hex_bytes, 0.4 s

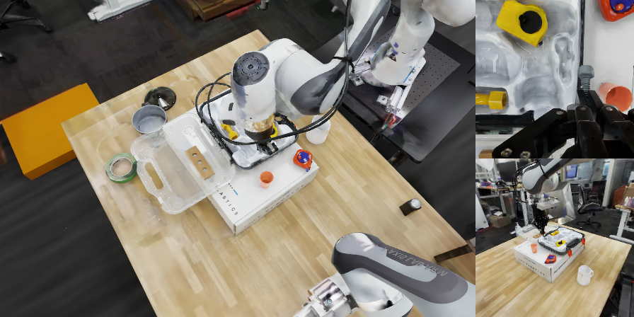R 68 794 444, 13 99 7, 56 -1 -83, 8. Camera 1027, 0 89 46, 100 0 0

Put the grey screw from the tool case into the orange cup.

7989087E27CF49673FFFF
